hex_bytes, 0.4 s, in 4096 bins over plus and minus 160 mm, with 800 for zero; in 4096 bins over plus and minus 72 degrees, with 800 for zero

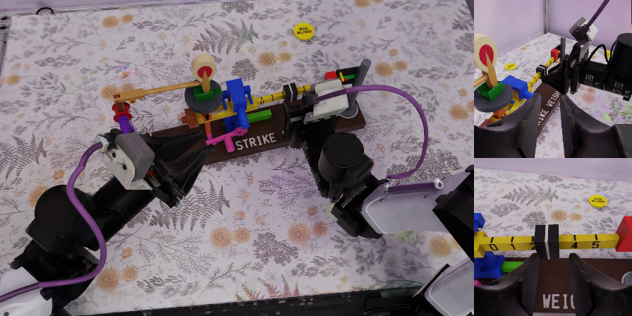R 102 682 428, -26 3 96, 96 -1 26, 33. L -57 549 277, 74 -18 65, 66 -1 -75, 20. Camera 813, -1 91 42, 100 1 0

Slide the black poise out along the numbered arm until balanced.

7FF83A7FF8008008009F3800800800800800800C4E
